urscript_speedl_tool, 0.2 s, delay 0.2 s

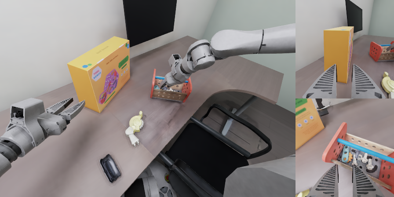R 148 478 544, -16 87 46, 95 1 30, 43. L -265 409 326, 18 35 92, 98 0 -19, 47. Base. Head -12 48. Camera 625, 7 74 67, 100 -9 0

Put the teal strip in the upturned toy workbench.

speedl(in_tool([0.018, -0.013, -0.168, -0.03, 0.05, 0.03]), a=5) # right
rq_move(106) # right
speedl(in_tool([0.000, 0.000, 0.000, 0.00, 0.00, 0.00]), a=5) # left
rq_move(153) # left
set_base([0.000, 0.000, 0.00])
set_head([0.00, 0.00])
